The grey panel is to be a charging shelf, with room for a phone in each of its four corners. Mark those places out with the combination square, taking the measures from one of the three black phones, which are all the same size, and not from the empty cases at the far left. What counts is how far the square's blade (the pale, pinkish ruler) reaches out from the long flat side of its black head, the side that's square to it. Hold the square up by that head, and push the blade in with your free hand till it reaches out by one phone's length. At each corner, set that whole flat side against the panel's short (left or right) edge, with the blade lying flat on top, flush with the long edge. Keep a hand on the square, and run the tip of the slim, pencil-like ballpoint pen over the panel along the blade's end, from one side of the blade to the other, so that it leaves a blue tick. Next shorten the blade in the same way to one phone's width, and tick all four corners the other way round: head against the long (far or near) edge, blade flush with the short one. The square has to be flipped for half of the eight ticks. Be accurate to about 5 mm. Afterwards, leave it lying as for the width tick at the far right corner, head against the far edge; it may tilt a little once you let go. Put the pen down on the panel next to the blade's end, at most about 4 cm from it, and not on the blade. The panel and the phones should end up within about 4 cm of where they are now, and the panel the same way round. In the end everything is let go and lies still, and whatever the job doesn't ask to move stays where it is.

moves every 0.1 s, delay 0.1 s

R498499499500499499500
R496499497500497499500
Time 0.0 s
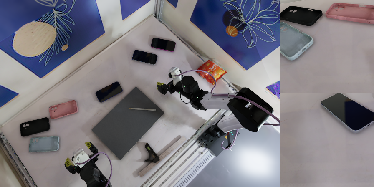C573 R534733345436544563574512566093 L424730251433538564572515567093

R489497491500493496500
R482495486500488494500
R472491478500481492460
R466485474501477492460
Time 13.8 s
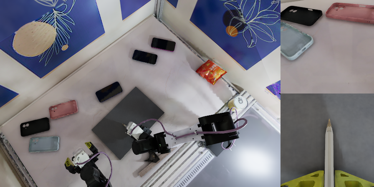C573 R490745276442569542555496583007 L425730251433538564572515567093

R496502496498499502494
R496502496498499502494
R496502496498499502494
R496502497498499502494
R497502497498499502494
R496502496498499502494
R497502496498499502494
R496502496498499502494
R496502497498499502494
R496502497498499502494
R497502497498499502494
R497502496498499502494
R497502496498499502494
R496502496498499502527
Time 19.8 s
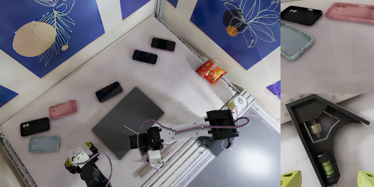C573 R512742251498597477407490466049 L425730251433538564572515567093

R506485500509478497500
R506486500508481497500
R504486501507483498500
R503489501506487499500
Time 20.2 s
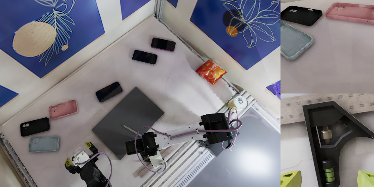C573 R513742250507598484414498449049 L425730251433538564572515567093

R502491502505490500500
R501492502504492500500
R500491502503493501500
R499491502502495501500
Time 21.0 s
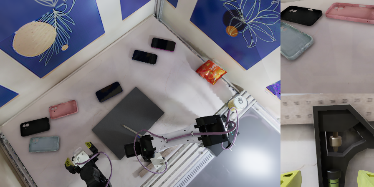C573 R515746250512599488419503441049 L425730251433538564572515567093

R497489501501496503500
R497489500501497503500
R497489500501497503500
R497489500501497503500
R497489500501497503500
R497489500501498503500
R497489501
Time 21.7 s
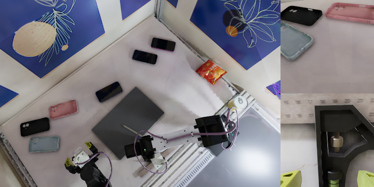C573 R515746250512599489420503439049 L425730251433538564572515567093

R497489500
R498490500
R499491500
R500493500
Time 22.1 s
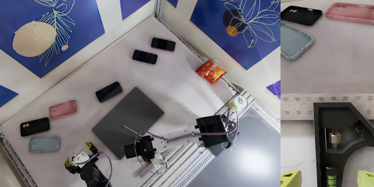C573 R514745250510599490421502439049 L425730251433538564572515567093

R501497500
hold
hold
hold
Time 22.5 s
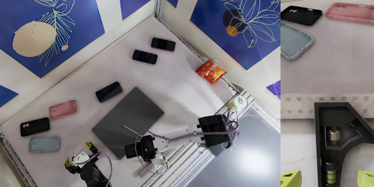C573 R514743250509599490421501439049 L425730251433538564572515567093

R500502501
R500503501
R499506502
R498509503
R498509503
R498512503500500500500
R498515503
R498517503
R498519503
R498519502
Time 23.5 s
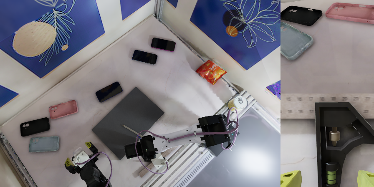C573 R514744250509599490421501438049 L425730251433538564572515567093

R498518502
R498517502
R498517502
R498516502
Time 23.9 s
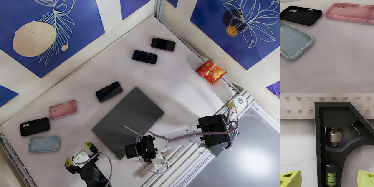C573 R514744250509599490421501438049 L425730251433538564572515567093

R499516502
R499515502
R499512502
R499509502
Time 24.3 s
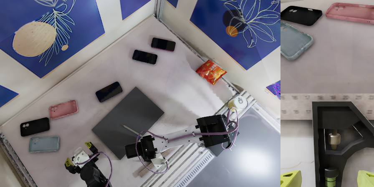C573 R514747250509599490422500438049 L425730251433538564572515567093

R500504502
hold
hold
hold
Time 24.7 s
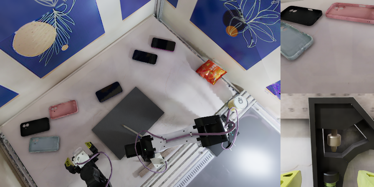C573 R513748250509599490421501438049 L425730251433538564572515567093

hold
R501500500500500500460
R501500500500500500460
R501499500500500500470
R501499500501500500473
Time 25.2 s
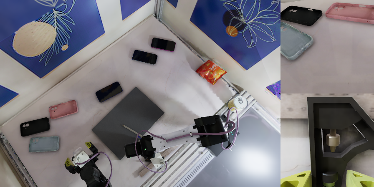C573 R513748250509599489421501438028 L425730251433538564572515567093

R501499500501500500473
R501499500501500500473
R501498500
R501496500
R501490500 L501500500
R502484500 L502500500
R502478503500502500490 L509499500497503498500
R501472507500503500490 L516499500495506497500
R501466516500508500490 L531498501492511496500
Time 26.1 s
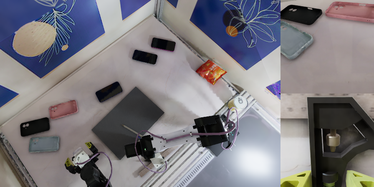C573 R513748251509599490421501438028 L425730251434540563573515567093

R501461525499513500490 L542499502489515494500
R498461520498512502490 L536504500489513495500
R497459521498515503490 L539511497486513494500
R496458521498517504490 L542515496484513494500
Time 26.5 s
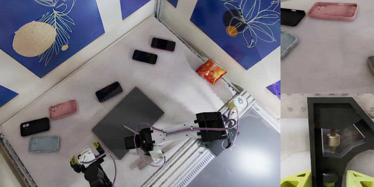C573 R514746259511599491416505446028 L435727252442544568580515558093

R497460521498517503490 L544512497485514494500
R497460523498519504490 L544508497485514495460
R497461523498519504490 L543507497485513496460
R498461523498520504490 L546505499485513497460
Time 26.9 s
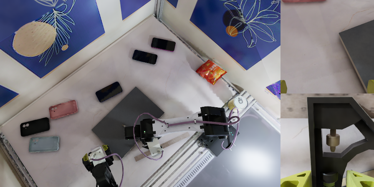C573 R514741267510599490409505460028 L448730252455557569588517543064

R497462522498520504490 L546503499486512498460
R497463521498520504490 L543502497486509499460
R497463520498519504490 L540502495486507499476
R497466513498515504490 L526500494490502500494
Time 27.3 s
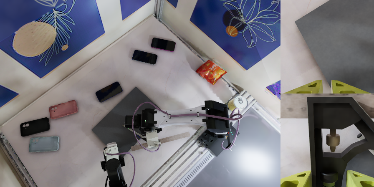C573 R514738276508599490403505477028 L466732253469567568595519524003

R497466513498516505490 L525500494490501500500
R497466514498517505490 L527502494490501501500
R497465517498519505490 L534501497489502501500
R495463521498523506490 L536504497488501502500
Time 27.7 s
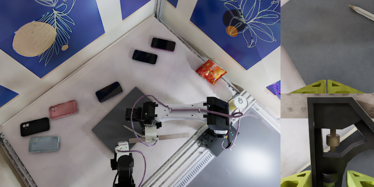C573 R514736282507599489401506491028 L477733253476573564597520514000

R495463522498525506490 L535508495487500502500
R495465514498520506490 L521507493490498503500
R495465514498521506490 L513506493491496503500
R495466515498523506490 L511504494492496503500
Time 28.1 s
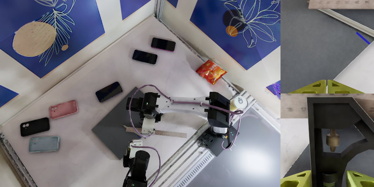C573 R514734290504599489401506512028 L490735253480579558598521505000

R495465518498527506490 L510503496493496503500
R494465520499530506490 L508501497495497503500
R494466517499530506490 L499500496496496503500
R493467514499530507490 L495500496497496504500
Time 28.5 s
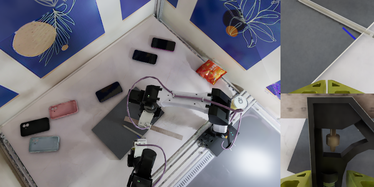C573 R514731297502599489407506535028 L495736253480582554598522504000

R494468513499531506490 L494499497498496503500
R493468513499531507490 L495499498498497503500
R491468512500532507490 L495498498498497503500
R491469510500532507490 L496498498498497503500
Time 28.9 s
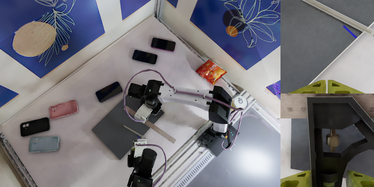C573 R514730301500599490420506560028 L495736253479582553597522505000

R490470508501532508490 L496499498499498503500
R490471507501532508490 L497500498
R489473506502532509490 L498500498
R488474506502532509490
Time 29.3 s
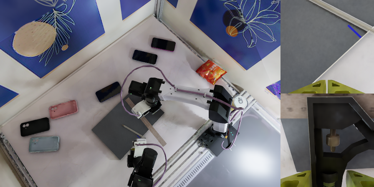C573 R514730304499600491440507580028 L494736252476582552597525506000

R487476504503532510490
R487479503503532510490
R486483501503530511490
R485484500503528511490
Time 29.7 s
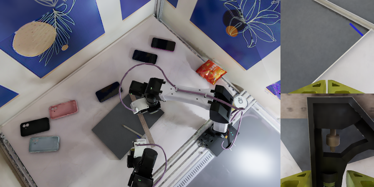C573 R515730304499600493465506593028 L494736252475582551597525507000

R484481500503521512490
R482480499504518512490
R481480497504516512490
R482480497504514512490
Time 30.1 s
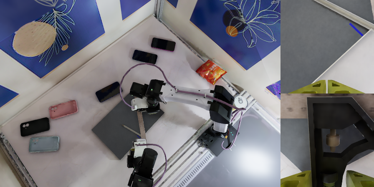C573 R516732304499600495484504599028 L494736252475582551597525507000

R482481498503513512490
R483479500503510512490
R482477501503507512490
R482476500503505512490
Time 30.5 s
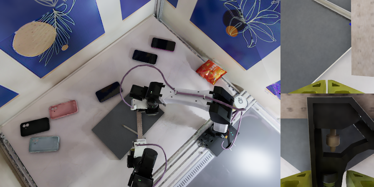C573 R516734303499600496494504600028 L494736252475582551597525507000

R483476500503503512490
R483476500503502512490
R483476500503502512490
R485478501503501511490
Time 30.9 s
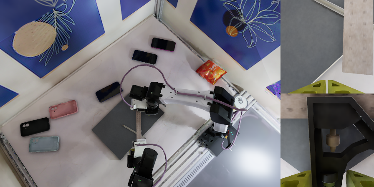C573 R515733303497600497497503600028 L494736252475582551597525507000

R488484501502501508490
R492493501501500504490
R495498501
R496499501
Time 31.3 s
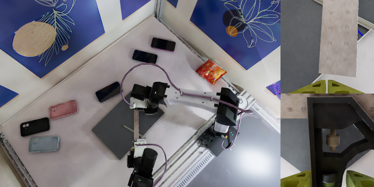C573 R513728303490599499498500600028 L494736252475582551597525507000

R496499501
R496499501
R497500501
R498501500
R500502500
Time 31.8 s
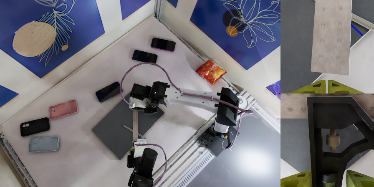C573 R512727303489599500498500600028 L494736252475582551597525507000

R500502500
R500503499
R501503499
R501503499
R501503499
R501503499
R501503499
R501503499 L500500502
R501503500 L500500503
R501503500 L500499507
R501502500 L500499511
L500498515499500499500
L501499516
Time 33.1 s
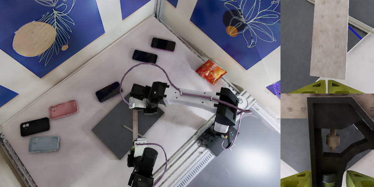C573 R511728303489599500498500600028 L494736253475582552597525507000

L499500516
L497502514
L497500515
R500500496 L497498515
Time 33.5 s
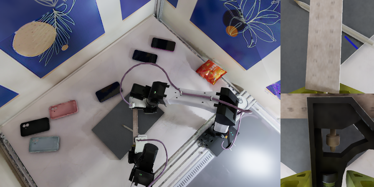C573 R512728304489599502498498600028 L495736257476583550597525506000

R500500494 L497497516
R500500494 L497497515
R500500494 L497497515
R500500494 L497497514
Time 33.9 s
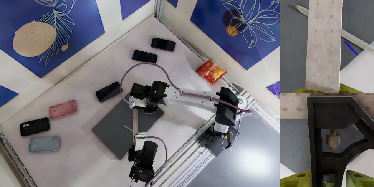C573 R512728305489599502498498600028 L495736259476583550597525505000

R499500494 L497497513
R499500495 L497497512
R499500495 L497498510
R499500496 L498498510
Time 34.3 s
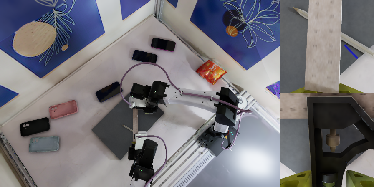C573 R511728304489599501498499600028 L495736260476583550597525505000

R499500497 L498498509
L498498509
L498498508
L498498507
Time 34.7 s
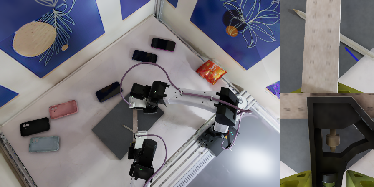C573 R511728304488599500498500600028 L494736260476584549597525505000

L499498505
L500498504
L500498504
L500498503
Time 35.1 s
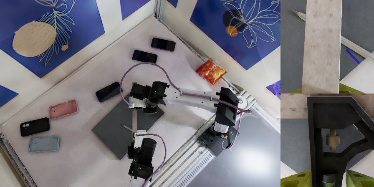C573 R511728303488599500498500600028 L494736261476584549597525505000

L500498503
L500498502
L500498502
R502500501
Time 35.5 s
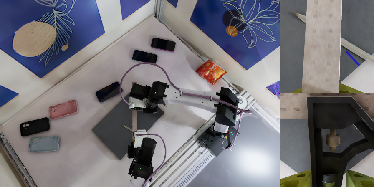C573 R511728303488599499498500600028 L494736262476583550597524506000

R502500501
R502500501
R502500501
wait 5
L500499498
L500499494
L501499486
L501500478
R501500502 L500500474501498500500
R501500503500502500490 L499502470501497500500
R500501508501506501490 L498505477501492501500
R499501513501509501490 L496508483501487501500
